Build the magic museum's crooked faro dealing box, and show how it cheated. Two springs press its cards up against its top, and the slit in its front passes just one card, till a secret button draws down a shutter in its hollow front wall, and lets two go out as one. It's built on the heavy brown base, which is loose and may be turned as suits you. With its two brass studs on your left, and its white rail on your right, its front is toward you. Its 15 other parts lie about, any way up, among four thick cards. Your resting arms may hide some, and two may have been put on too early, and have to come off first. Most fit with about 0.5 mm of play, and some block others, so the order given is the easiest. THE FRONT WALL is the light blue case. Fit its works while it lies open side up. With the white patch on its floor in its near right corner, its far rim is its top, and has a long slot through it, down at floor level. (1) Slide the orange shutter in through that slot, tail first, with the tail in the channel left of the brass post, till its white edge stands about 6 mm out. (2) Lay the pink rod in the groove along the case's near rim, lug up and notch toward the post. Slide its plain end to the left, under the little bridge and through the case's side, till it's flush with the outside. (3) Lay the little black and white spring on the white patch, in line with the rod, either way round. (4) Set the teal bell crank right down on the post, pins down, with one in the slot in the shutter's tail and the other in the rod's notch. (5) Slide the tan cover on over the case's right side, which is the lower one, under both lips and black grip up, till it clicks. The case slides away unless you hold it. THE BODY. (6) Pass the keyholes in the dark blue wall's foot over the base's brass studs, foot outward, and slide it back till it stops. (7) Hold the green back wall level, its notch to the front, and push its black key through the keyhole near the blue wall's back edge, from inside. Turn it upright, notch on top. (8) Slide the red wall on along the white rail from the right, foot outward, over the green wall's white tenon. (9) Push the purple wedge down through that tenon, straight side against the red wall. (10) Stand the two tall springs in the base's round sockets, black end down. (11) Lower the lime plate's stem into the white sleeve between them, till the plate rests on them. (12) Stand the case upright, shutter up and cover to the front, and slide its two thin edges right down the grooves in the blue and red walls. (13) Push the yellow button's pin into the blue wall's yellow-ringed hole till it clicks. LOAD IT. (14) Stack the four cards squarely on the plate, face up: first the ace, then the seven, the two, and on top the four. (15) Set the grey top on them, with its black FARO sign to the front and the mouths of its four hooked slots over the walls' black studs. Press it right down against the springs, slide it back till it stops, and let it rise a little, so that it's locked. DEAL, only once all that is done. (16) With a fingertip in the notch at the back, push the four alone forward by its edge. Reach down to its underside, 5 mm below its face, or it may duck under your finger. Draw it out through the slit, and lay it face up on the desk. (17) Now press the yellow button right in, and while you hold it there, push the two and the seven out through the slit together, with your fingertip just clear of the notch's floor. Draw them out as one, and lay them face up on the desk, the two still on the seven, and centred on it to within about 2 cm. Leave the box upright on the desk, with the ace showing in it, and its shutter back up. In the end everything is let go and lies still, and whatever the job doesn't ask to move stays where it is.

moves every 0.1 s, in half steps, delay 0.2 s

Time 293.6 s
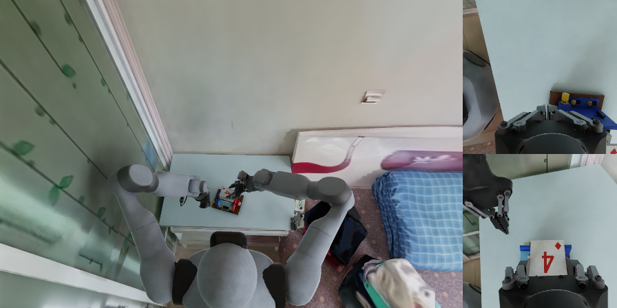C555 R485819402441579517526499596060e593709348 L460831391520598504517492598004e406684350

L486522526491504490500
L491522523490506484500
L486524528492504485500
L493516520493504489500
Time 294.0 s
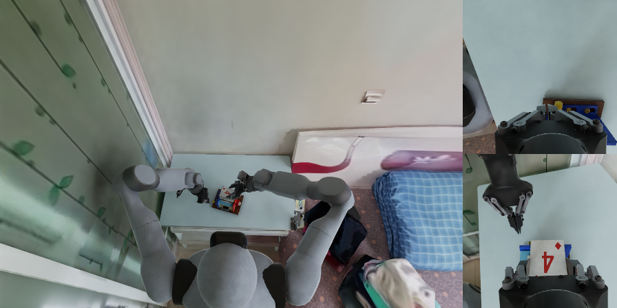C555 R485819402441579517526499596060e592710348 L459835395528596497520497598004e405691353

L494512518493504487500
L495508515494504483500
L491510514494504485500
L493508514494504485500
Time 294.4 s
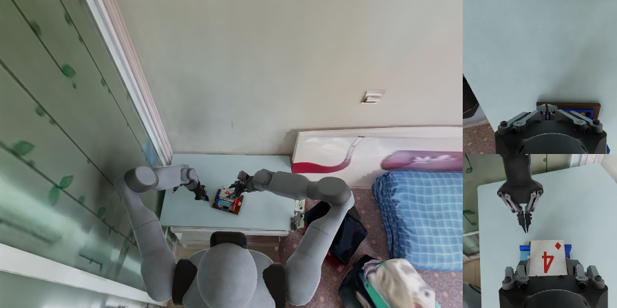C555 R485819402441579516526499596060e592710348 L458837398538592491524499597004e403699354

L496506511498502490500
L492506510497502488500
L498502507493504481500
L490506511494502485500
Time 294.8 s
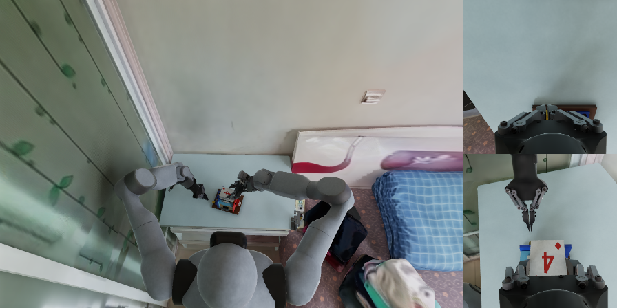C555 R485819402441579516526499596060e592710348 L458838400546588487528500596004e401705355

L494506508
L499502502
Le491504496
hold
